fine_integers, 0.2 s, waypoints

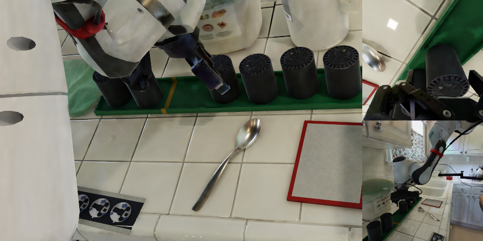R 664 114 61, 16 -28 -95, 86 52 -1, 88. Camera 0 -202 708, 60 39 -70, 24 -92 -31
66357,11379,6118,13975,24835,-2419,8800

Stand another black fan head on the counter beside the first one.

67262,11416,6315,13975,24533,-2472,8800
